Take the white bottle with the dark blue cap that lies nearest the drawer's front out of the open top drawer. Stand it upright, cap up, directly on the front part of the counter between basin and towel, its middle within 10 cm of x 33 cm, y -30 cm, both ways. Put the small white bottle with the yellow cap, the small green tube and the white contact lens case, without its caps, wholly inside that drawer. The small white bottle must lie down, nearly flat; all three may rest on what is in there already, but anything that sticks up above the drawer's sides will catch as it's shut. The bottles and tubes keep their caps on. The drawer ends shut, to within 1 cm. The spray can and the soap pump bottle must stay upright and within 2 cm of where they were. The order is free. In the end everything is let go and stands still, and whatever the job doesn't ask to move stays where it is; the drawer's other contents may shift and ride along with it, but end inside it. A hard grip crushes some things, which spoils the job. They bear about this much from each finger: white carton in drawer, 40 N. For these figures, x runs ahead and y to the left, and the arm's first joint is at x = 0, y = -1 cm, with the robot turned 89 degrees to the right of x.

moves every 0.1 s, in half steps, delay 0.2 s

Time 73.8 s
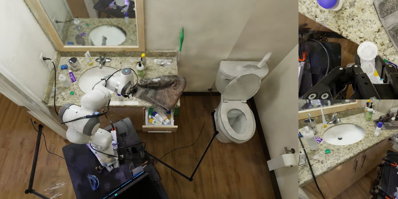C562 R456843437499600499590501543030e402724345

R649544396500546500490
R651552399500546500490
R648572408497542500490
R648590418497538500490
R622614447497526502490
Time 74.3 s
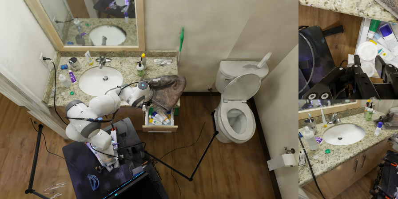C562 R483850416500600501599500513030e407725347

R599632471498514504490
R574630494498506504490
R558622502
R545594507
R534570510
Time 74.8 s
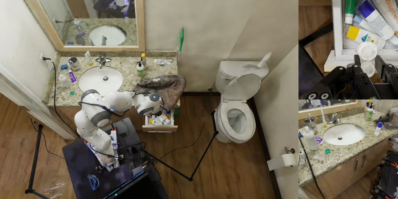C562 R502873405500600500600500496030e421729365

R525538511
R518516514504496502490
R512502513507496503490
R509498513507496503490
R505496511507496503490
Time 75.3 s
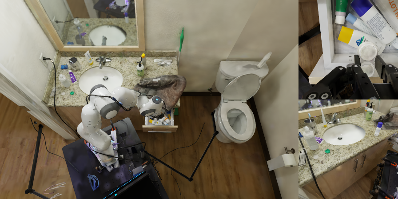C562 R505882405500600497600499496030e428734375

R505498511505498504490
R503498508
R502500506
hold
hold
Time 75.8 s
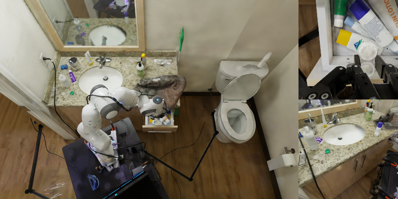C562 R506881407500600500600500498030e429735375

R496502498
hold
hold
hold
hold
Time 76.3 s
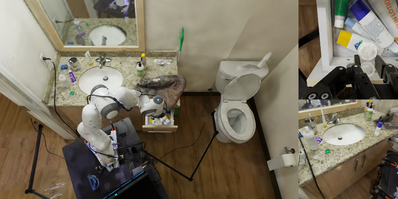C562 R506882407499600500600501498030e429735375

hold
R497522502
R493544505
R493562507
R499572508
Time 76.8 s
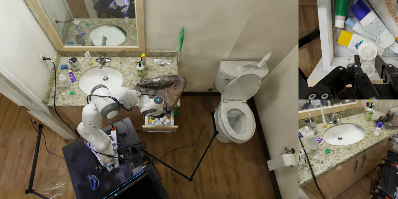C562 R505882407498600500600502497030e430735376

R506566508
R509556506500498493490
R513548505500498493490
R512542503501498494490
R512538503501500494490
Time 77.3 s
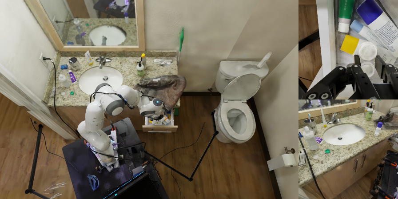C562 R503893408497600500600503498030e434740382

R514536502503500493490
R514526502503500493490
R511516502501500494490
R511506502501498494490
R510500503501498494490
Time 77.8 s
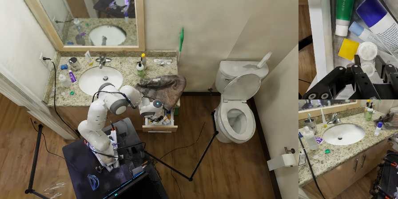C562 R504899408496600500600504497030e438744385

R510500503501500494490
R507500503501500494490
R506500501501500494514
R503502500500500497512
R499502498500500497512
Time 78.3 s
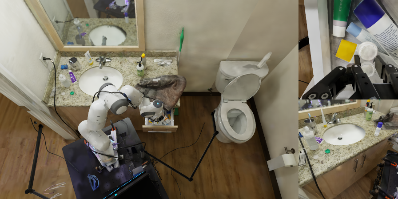C562 R505900408498600500600502498030e438745385

R498502497499500498505
R496500498
R496500498
R496498498
R497498500
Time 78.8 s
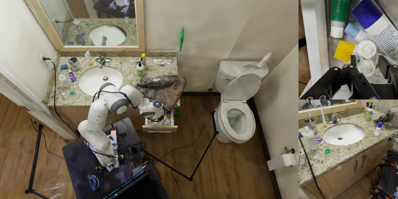C562 R505900408499600500600501498042e439745386

hold
hold
hold
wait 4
R500498497
R500498497
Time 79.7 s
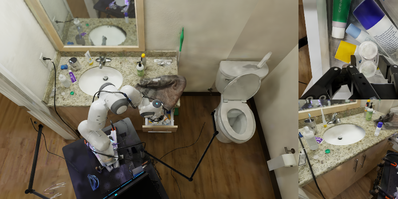C562 R505900409499600500600501498042e438745386

hold
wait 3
R499472498
R498444497
R497406492
R489376488
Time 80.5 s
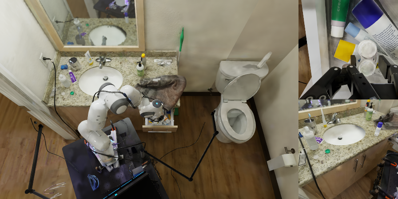C562 R506898408501600499600499498042e436743384

R481362452505500507500
R474358415506500505500
R465398365509500506500
R456438332510500507500
R452498330512498506500
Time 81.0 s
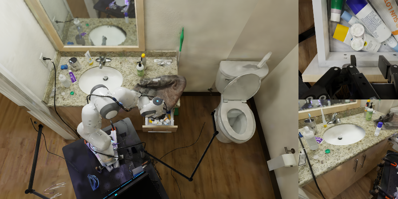C562 R507877398502600500600498497042e427734372

R456544339511496505500
R474586398508496501500
R490616448
R505626487
R514630502493494500500
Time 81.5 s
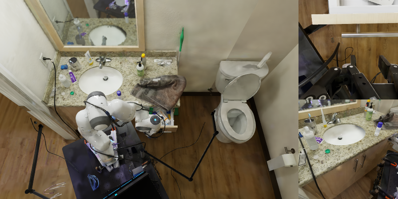C562 R500881373499600507600501495042e425730360

R519610513496494501500
R526588523
R528558536507496500500
R529534543512496499500
R526520560519498499500
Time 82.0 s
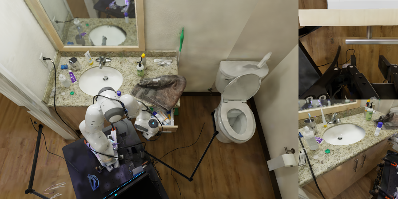C562 R497898375499600505600501497042e437738372

R525512573523498498500
R522512593529498499500
R521512615533498498500
R522512630537498500500
R521512640540498501500
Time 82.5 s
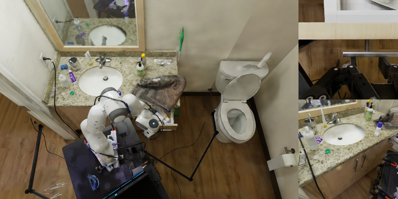C562 R498901384500599515600501497042e441740373

R521514642543498501500
R521514642544498500500
R521514642544498500500
R523512641543498501500
R521512632538498502500
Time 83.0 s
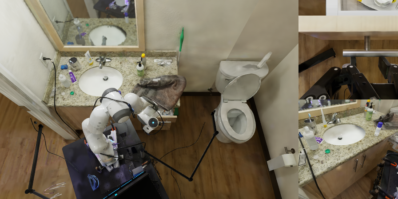C562 R499901404501594534600500497042e444743373

R521510625534498500500
R521508615530500501500
R521504615527500500500
R520498614523500501500
R519492612520500500500
